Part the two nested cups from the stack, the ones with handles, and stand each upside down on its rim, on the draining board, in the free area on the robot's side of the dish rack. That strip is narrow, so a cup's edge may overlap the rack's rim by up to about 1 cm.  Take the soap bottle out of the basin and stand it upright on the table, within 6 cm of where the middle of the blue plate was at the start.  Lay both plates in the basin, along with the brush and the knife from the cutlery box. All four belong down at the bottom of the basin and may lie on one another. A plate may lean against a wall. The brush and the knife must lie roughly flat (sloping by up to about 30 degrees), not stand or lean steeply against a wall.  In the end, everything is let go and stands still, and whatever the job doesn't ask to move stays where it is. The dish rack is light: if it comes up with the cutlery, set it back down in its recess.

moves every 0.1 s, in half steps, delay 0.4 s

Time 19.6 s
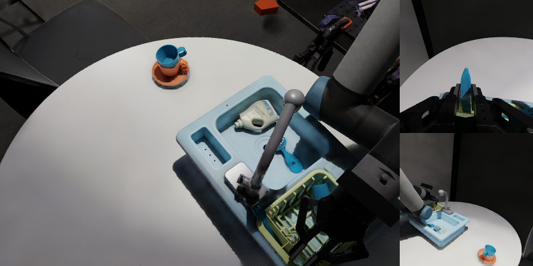C563 R542654270438551441431501573016

R492454494
R494470496
R494478496
R497482497
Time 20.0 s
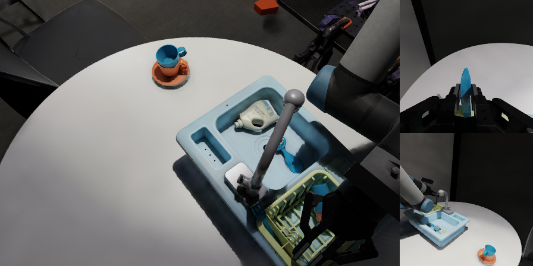C563 R541644269438551441431501573016

R497484497
R497486497
R497490497
R497494499
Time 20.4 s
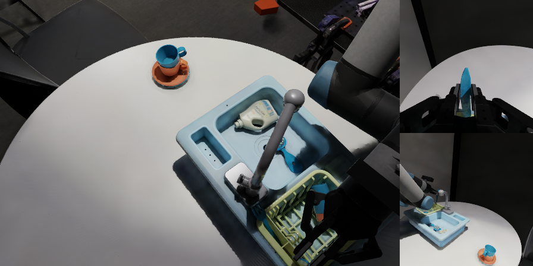C563 R540641269438551441431501573016

hold
hold
hold
R501504502
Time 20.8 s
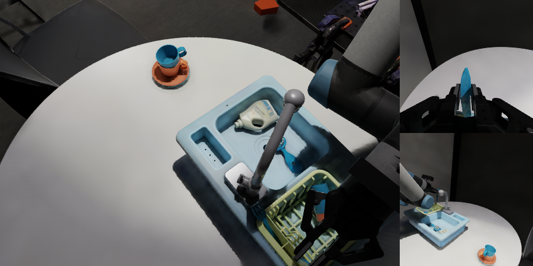C563 R540639268437550440431501573016

R502504499
R502504499
R502504499
R502504499
R502504499
R500504500
R502504499
R502504499
R502504499
R502504499
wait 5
R505500509509498501490
R509498516518496503490
R523498537540490506490
